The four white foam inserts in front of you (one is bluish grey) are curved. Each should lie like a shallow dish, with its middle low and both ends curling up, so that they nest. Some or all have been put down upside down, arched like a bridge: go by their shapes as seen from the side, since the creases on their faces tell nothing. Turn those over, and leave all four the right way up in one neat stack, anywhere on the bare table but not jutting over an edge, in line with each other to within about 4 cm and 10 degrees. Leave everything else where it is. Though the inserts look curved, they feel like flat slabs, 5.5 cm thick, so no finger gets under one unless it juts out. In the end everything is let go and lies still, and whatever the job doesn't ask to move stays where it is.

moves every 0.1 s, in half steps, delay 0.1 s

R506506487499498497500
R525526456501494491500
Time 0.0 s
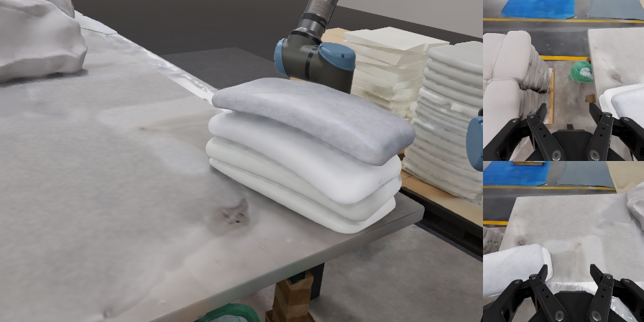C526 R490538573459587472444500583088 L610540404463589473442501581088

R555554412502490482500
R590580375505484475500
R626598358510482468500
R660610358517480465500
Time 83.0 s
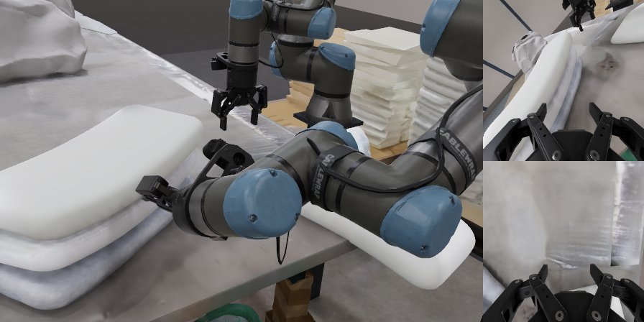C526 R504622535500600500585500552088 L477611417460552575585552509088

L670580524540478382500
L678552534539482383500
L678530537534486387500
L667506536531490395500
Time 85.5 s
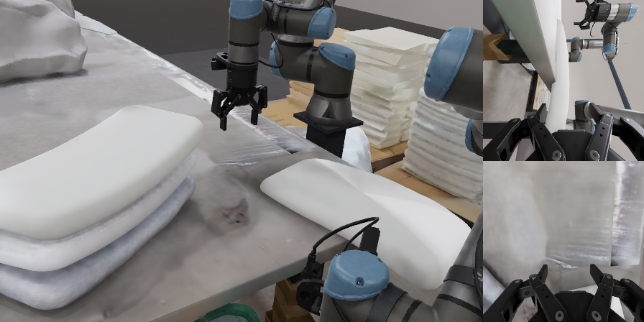C526 R504622535500600500585500552088 L566633433535500594500400500088

L502502511
L507502522
L510502531
L510502528
L510502528
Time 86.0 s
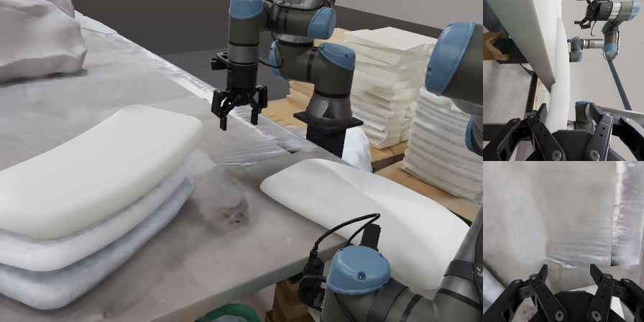C526 R504622535500600500585500552088 L568634436535500594500400500088

L511504530
L512502532
L511502527
L509502526
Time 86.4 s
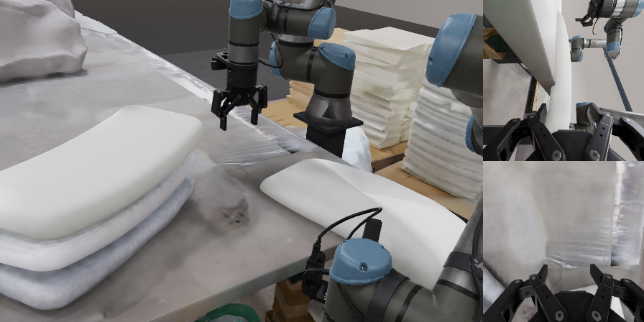C526 R504622535500600500585500552088 L570634442535500594500400500088

L507504524
L507502524
L507502522
L508502520
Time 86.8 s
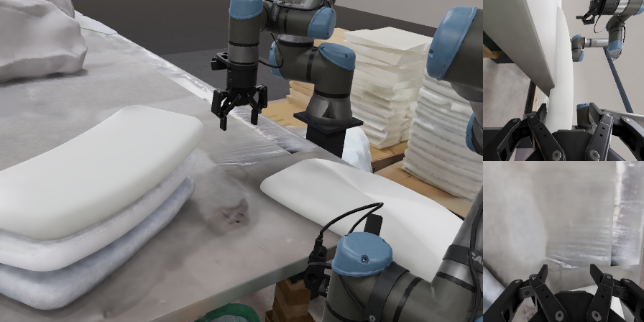C526 R504622535500600500585500552088 L571635446535500594500400500088

L504502515
L503500507500502500460
L501500503500502500460
L500500500500502500460
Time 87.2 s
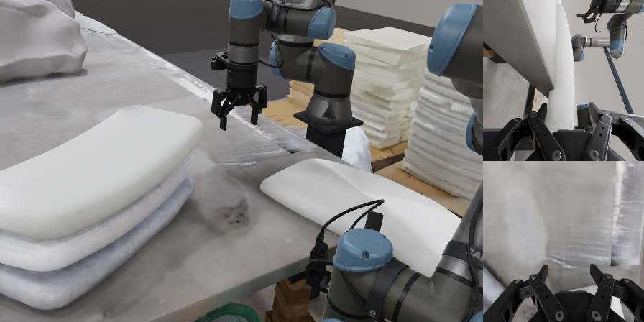C526 R504622535500600500585500552088 L572635448535500594500400500077

L500500500500500500460
L500500500500500500460
L500500500500500500460
L500500500500500500460
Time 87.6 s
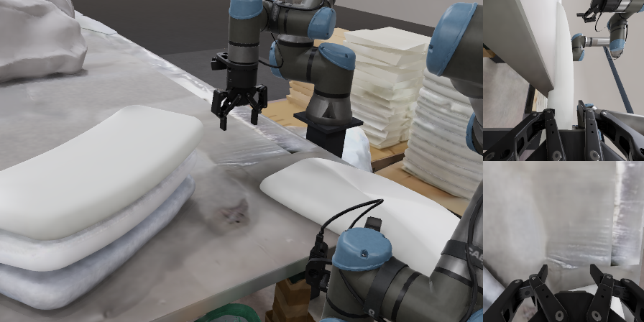C526 R504622535500600500585500552088 L572635448536500593500400500048

L500500500500500500460
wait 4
L500488500
L500476500
L500472500
L500472500
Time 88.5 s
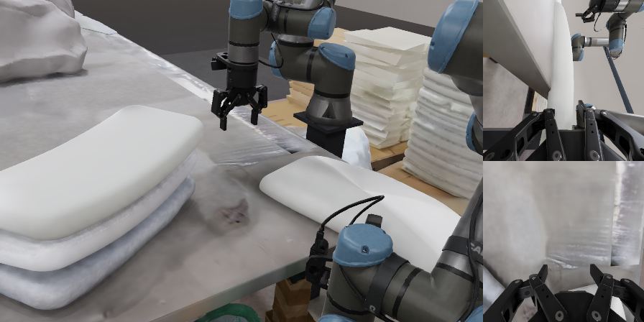C526 R504622535500600500585500552088 L572632448536500593500400500048

L502470501
L502470501
L502482501
L500494500
